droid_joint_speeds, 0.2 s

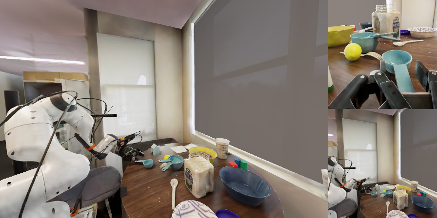R joints -60 -37 124 -131 -42 94 -36, 360 207 45, 51 -86 0, -86 -51 -4, 49. Camera 215 -456 400, 44 90 -6, 90 -44 -2

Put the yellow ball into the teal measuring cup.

[-0.01, 0.01, 0.01, 0.00, -0.01, -0.01, 0.01, 0.45]
